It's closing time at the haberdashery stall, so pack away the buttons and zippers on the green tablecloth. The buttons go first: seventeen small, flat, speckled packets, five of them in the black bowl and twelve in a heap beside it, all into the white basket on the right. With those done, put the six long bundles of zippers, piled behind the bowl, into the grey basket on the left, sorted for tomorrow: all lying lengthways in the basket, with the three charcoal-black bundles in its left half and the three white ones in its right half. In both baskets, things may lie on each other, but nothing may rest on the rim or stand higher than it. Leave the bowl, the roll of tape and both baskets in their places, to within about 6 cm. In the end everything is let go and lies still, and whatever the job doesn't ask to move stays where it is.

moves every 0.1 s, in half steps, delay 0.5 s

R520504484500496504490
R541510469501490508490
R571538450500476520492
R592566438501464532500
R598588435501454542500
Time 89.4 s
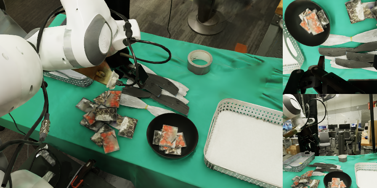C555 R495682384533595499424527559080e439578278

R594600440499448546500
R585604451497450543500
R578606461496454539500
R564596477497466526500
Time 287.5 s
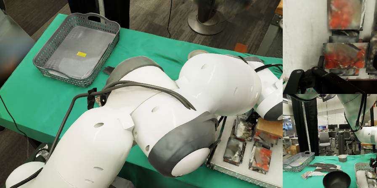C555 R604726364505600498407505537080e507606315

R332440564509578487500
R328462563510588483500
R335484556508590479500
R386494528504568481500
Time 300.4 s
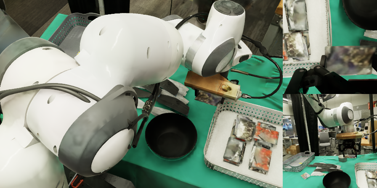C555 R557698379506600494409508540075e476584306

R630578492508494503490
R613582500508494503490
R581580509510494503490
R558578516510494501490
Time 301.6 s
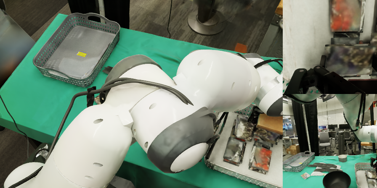C555 R604724363504600492408507538075e507607317

R495498509512496501500
R495498509512496501500
R494498505510496499500
R492496503506498499500
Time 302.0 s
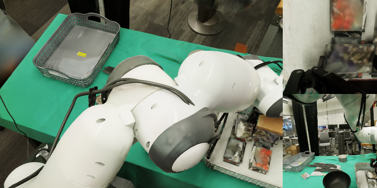C555 R605726363505600493408507538080e508608318

R490494503
R492494503
R494494503
hold
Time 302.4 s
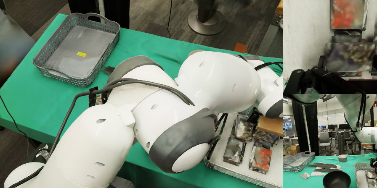C555 R605726364505600496407506537080e508608317

hold
hold
R504504500
R504502500
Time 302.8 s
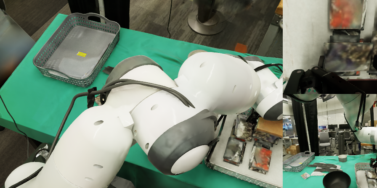C555 R604726364505600498407506537080e507607316

R504502500
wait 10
R498470502
R494436505
R462400516500504500500
R426374524498508502500
R376378540498518502500
R336396548498526502500
R308430549496532502500
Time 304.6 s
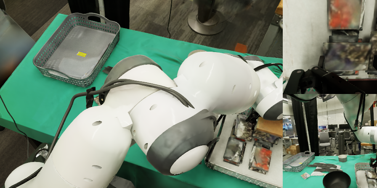C555 R604725364505600498407506537080e506605316

R298456546496538502500
R297476540494540501500
R303488537494542499500
R309498537495542494500
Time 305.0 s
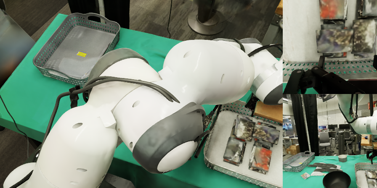C555 R598710371506600500409506541080e499599314

R313504536497540494500
R317510536497536494500
R319512534497532494500
R322516531497522494500
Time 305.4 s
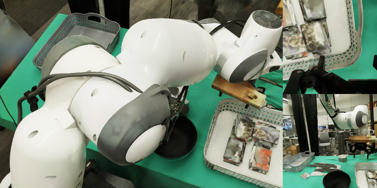C555 R571704383503600499417503556080e486590313

R324520531497514494500
R326524527497508494500
R328528527499504494500
R329532522499502494500
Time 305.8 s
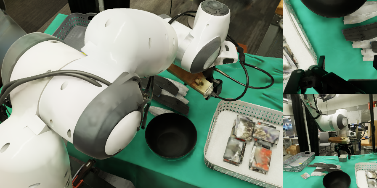C555 R543706393503600498429504571080e475585312

R331534518499502494500
R338536511499502494500
R346538506499504494500
R363538501497504494500
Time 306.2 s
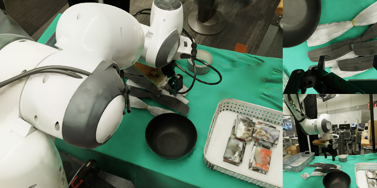C555 R516710401503600497434504575080e469583312

R379540497497502494500
R403542492499502494500
R419544491499502494500
R451532489
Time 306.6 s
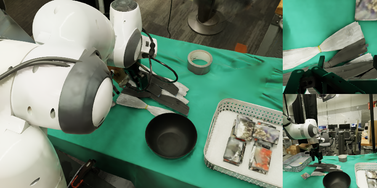C555 R489716407503600497434504575080e464583314

R477518488
R497506492
R505500493
R505500493
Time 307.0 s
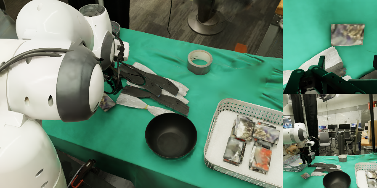C555 R469722408504600497434505575080e460584317

R505500491
R503500492
R501500494
R502498496
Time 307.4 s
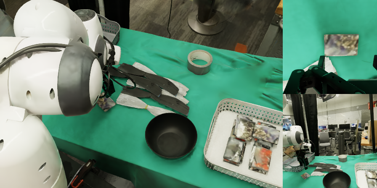C555 R464725407504600496434505575080e459585318

R500496498
R500496498
R500496498
R500496498
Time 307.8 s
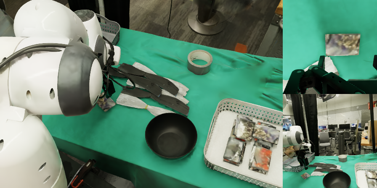C555 R464725407505600496435506575080e459585318

R502496498
R502496498
hold
hold
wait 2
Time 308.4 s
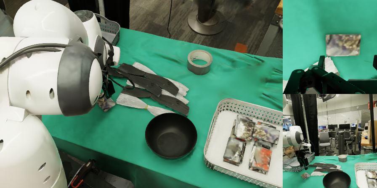C555 R464725407506600496435507576080e459585318

hold
R500504500498484502492
R500508500498468502492
R500510500496444502494
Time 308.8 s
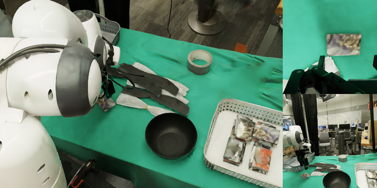C555 R465725406506600496435507576080e459585318

R500514500496428502500
R498516502496410504500
R498518502497400506500
R500520502495392507500
R500522504495388507500
R501524506495388507500
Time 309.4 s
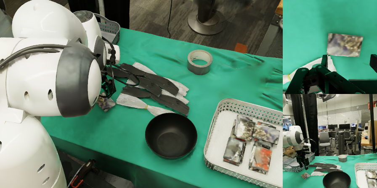C555 R465725406506600496424507564071e459584318

R499526508495390507500
R499526508495396507500
R499526508495402507500
R497526508497414506500
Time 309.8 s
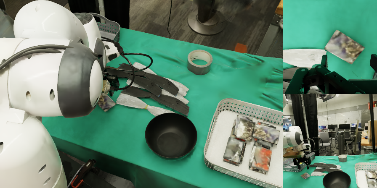C555 R465726405507600497402507520072e460585318

R497524510497426506500
R497534510499450506500
R499544512501472506500
R499552512501486506500
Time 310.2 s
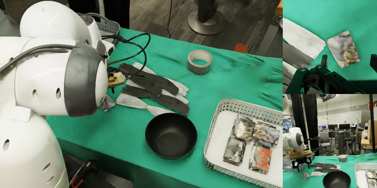C555 R465729404507600497406506467072e461585319

R499554512501492506500
R501550512500494504500
R503544514
R504534516
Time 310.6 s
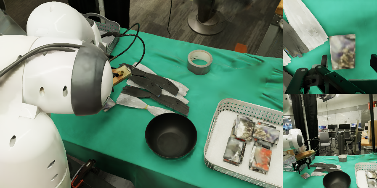C555 R465731404507600497421504438072e463586320

R502528518
R500522518
R500520520
R500516520
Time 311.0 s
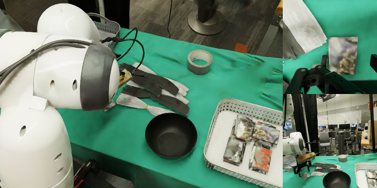C555 R465737403506600497424503435072e465589324

R498514520
R498512520
R498512520
R498512520
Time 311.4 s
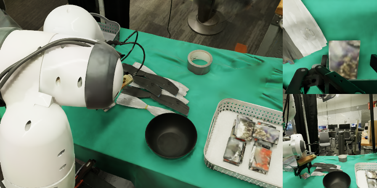C555 R466740403506600497425503434072e467590326

R498512520
R500510518
R500508514
R501504510500500502460
R500502504500500500460
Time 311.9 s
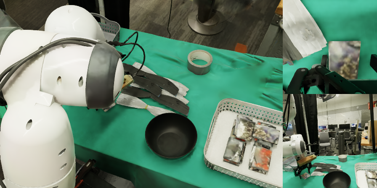C555 R466741403506600497425503434072e467590327

R500498500500500500462
R500496498500500500471
R500500500
R500500500500500500506
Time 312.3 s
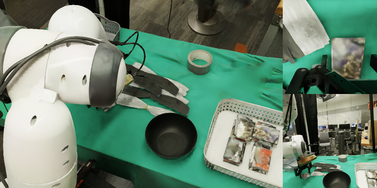C555 R466742405505600498425502434071e468592328

R500500500500500500506
R500500500500500500506
R500500498500500500485
R500500498500500500479
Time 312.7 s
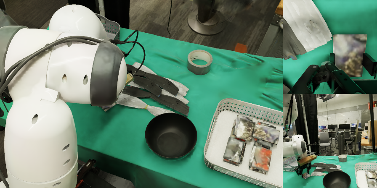C555 R465742407505600499425503434047e468592329

R500498498500500500481
R502498496500500500485
R502498496500500500485
R502498496500500500485
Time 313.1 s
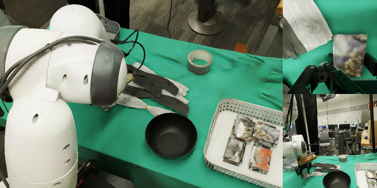C555 R465742407505600499425503434052e468592329

R502498496
R500498496
R500498496
R502498496
R502498496
R500498496
R502498496
R502498496
R502498496
R500498496
R500498496
R500500496
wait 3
R502474500
R502450500
R527420487
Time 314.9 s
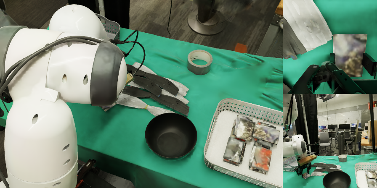C555 R465742407505600499425503434047e468592329

R547396473
R585386453
R612382436
R631392424
R636402419
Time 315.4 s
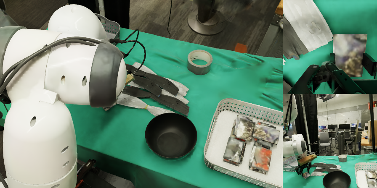C555 R466740407505600499424504435047e467591326

R638414417
R638422419
R641430423500508504490
R641436427500520504490
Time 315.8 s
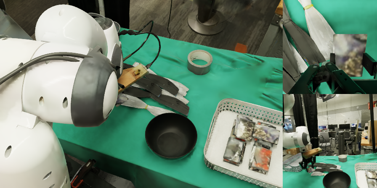C555 R481725401506600499424504435047e465584314

R643444428503540506490
R644448432503552506490
R648454438505564506490
R653458443505574506490
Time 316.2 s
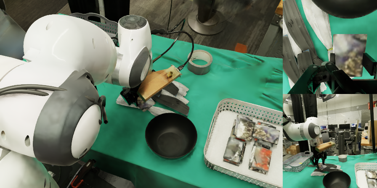C555 R505713389507600499423505436047e462579302

R655466445507582505490
R657476449507584505490
R662492452507582505490
R666504454505580508490
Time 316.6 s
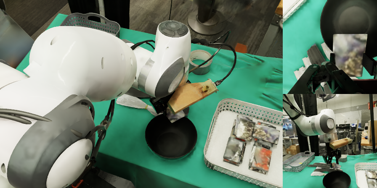C555 R528706374508600498412506453047e462578297

R670522458505572508490
R675536459503564508490
R666556468503544508490
R654572475503526508490
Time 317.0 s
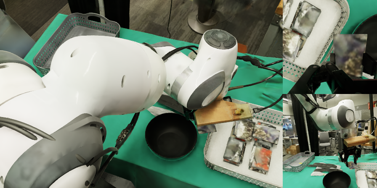C555 R552701361509600498401508493047e467579295

R628588490501514508490
R607598503503506506490
R578596516503500506490
R557592522504496504490
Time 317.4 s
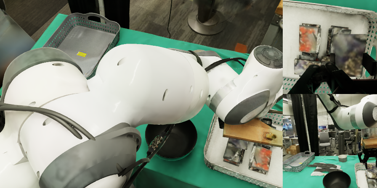C555 R576702349509600498404509528047e479582298

R539574526504496504490
R529558525504496504490
R514536521504496504517
R504520516504496502517
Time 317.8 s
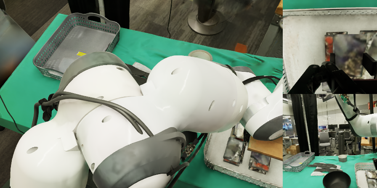C555 R592713342507600496408508538047e493590302

R502510516504496502517
R501508514504496502510
R501508514504496502500
R501508514504496502500
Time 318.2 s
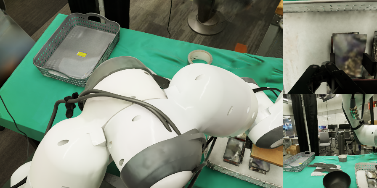C555 R596723342506600496408507538047e500595305

R500508514504496502500
R500508514504496502500
R499508512
R501508510
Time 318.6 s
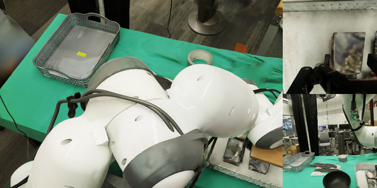C555 R596724342506600496408507538064e501596305

R501506508
R501504508
R503502506
R504500504
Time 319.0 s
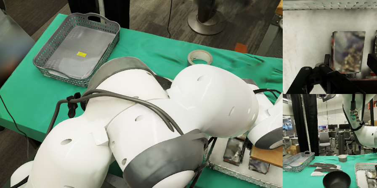C555 R596724343506600497407506537064e501596305

R504498500
R506498499
R506498499
R504498500
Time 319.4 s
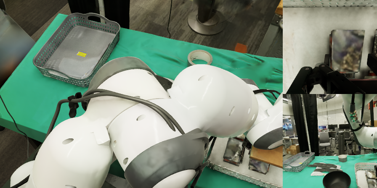C555 R596725344505600498407506536064e501596305

hold
hold
R494468503
R487434505
R452400525500516502500
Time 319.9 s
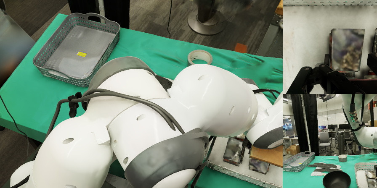C555 R596725344506600498407506536064e501596306

R416376541500532502500
R374378564502558502500
R339394574502576500500
R319422574502592500500
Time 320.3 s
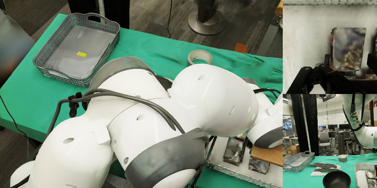C555 R597724345506600498407506536064e500596306

R314444568502600498500
R321460557500604498500
R328470551500606496500
R336476548497606494500
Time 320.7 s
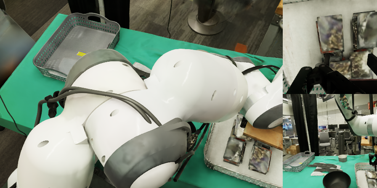C555 R589709354506600499414506551064e492590305

R338480550495606492500
R337484554493606491500
R335488558493606491500
R337494560491596491500
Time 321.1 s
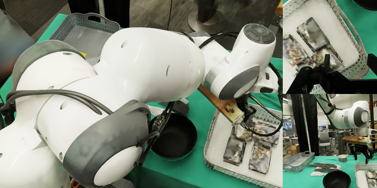C555 R565701370505600500449503586064e478583304

R343498559491586491500
R363502551491564491500
R380504545493546493500
R407512534493528493500
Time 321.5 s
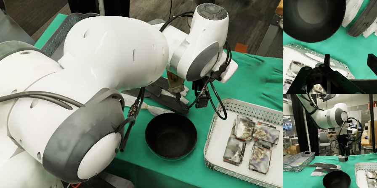C555 R541699384505600497500503600064e470581303

R427520528493516493500
R459518512493510495500
R484512504493506495500
R504504496495504494500
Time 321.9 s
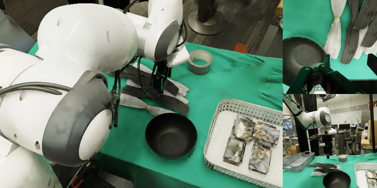C555 R516700397504600494539504592064e465581305

R509500493495504492500
R509498491495502492500
R509498491495502492500
R505498491495502494500
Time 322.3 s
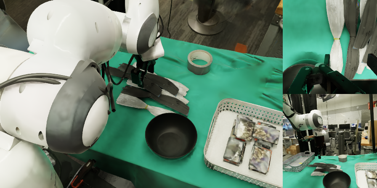C555 R504702403503600493546505589064e464581307

R501498494
R502498496
hold
hold
